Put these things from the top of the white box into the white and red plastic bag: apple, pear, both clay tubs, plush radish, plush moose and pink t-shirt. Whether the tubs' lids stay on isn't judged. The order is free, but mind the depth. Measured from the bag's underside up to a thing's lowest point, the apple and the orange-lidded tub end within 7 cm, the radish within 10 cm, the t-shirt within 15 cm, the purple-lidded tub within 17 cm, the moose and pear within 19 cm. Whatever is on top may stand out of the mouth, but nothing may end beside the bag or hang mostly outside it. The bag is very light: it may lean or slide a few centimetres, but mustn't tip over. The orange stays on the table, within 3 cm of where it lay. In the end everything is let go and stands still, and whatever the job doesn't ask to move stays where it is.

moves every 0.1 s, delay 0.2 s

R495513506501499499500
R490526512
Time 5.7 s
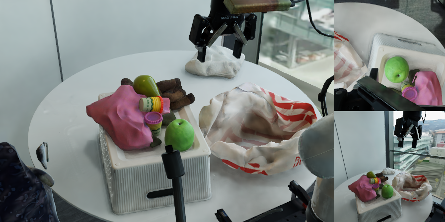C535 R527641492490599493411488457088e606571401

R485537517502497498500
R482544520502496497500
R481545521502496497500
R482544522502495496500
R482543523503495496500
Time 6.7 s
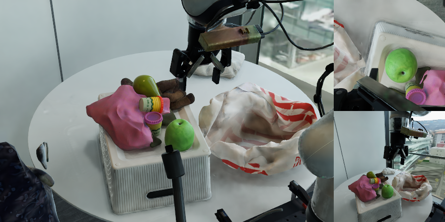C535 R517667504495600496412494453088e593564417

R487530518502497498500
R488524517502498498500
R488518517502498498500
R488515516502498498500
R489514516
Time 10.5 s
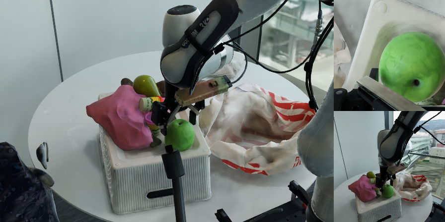C535 R506708517500600499416499446088e570567453

R505511497
R506509497
R506507497
R506505498
R506503498501500500460
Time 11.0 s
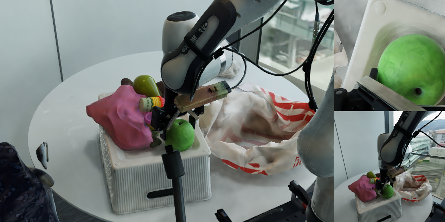C535 R506712517500600499416499446088e568568456

R506502498501500500460
R506502497501500499460
R507502497500500499460
R507503496500500499460
R507503496500500499460
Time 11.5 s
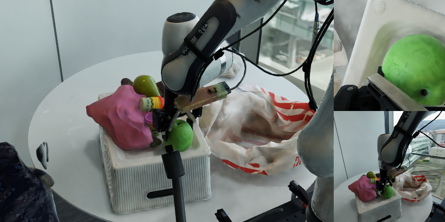C535 R506712517500600500416500446075e568568456

R507503496500500499460
R507503496
R506503496
R506503496
R505503497
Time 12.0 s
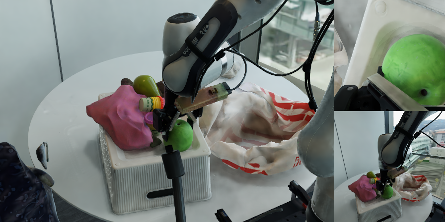C535 R506712517499600501416500446075e569567455

R505503497
R505503497
R505503497
R505503497
R505502497
R505502497
R505502497
R504502497
R504503497
R504503497
R504503497
R504503497
R503502497
R503478497
R503453497
R509431500
R511414504
R507428504
R515446509501498503490
R523465513502499503490
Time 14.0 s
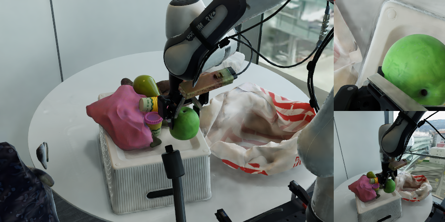C535 R510699517502600501415502448075e574564447

R533476517503499503490
R528483514502499502490
R529485516503499502490
R530486518504498502490
R535487522506498503490
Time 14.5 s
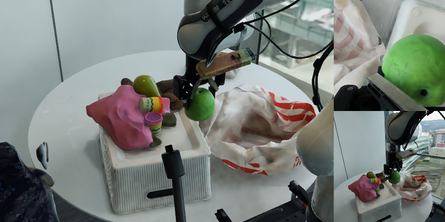C535 R521689522501600504414503450075e581562438

R529488520506498503490
R531489521506498502490
R533488521506498502490
R536488524507498502490
R530488521506498502490
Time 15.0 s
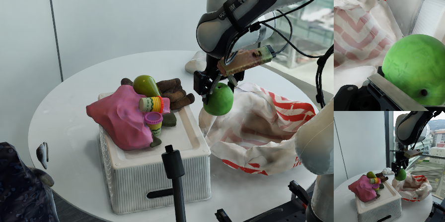C535 R534689528501600508413504452075e584562435

R531490522506498502490
R532492523507498502490
R537494526507498502490
R530494522506498501490
R527503521506497501490
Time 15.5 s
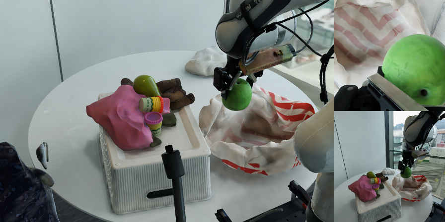C535 R547689535500599513412506454075e587562434

R524512521505497501490
R525522523505497501490
R520520521503497501490
R514526520502497500490
R508532518502497500490
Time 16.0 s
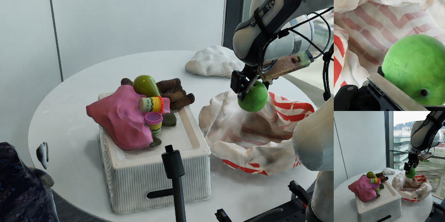C535 R558695539499598518411507455075e587562437

R505538518502497500490
R504532516502497500490
R504535517501497500490
R504537518502497500490
R504541519502497500490
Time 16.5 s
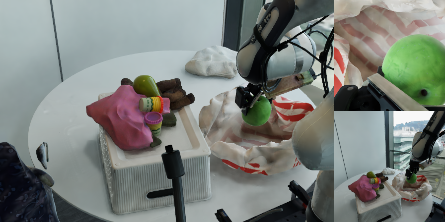C535 R562708541498598519411507455075e584564450

R503534519502498500490
R504535524
R504536530
R503529532
R503531538
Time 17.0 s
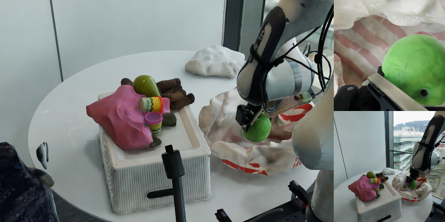C535 R563722541498598519411507454075e580569465

R503533543
R502533547
R501532546
R500528543
R497519535
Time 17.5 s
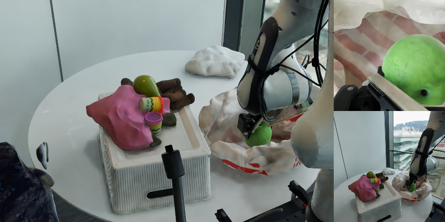C535 R567734548499598519411508455075e578577478

R496515532502497500490
R496511530502497501490
R496509529502498501490
R497508527
R497507526
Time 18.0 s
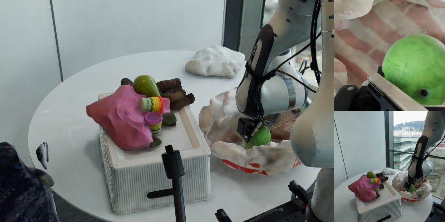C535 R568742554499598518411508454074e577584487

R496507525502498501490
R496506525502498501490
R496506524502498501490
R496504522502498501490
R495502520502497501514
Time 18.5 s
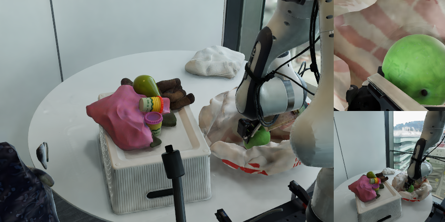C535 R568745557499598518411508455074e577587490

R495500519502497501514
R495499518502498501514
R495498518502498501508
R495498517502498501500
R496499514
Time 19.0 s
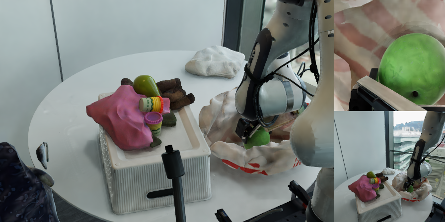C535 R568746558499598519412508454089e577589492

R498500509
R499501504
hold
hold
hold
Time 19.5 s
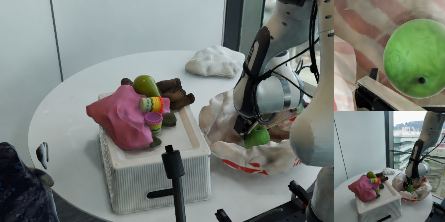C535 R567746563498598521412508453089e578589493

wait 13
R497481484
R493463469
R490447455
R489435446
R491425451
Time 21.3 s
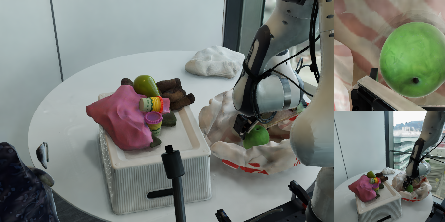C535 R566742560498598520413508452089e578586489

R494420459
R496416470
R497414478
R492415483
R487418486
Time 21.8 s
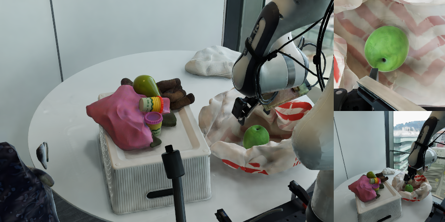C535 R562717547498598519413508451089e580569464

R472428488499503502500
R459438490497504503500
R450457494496505504500
R446472499495506504500
R447485503494506504500
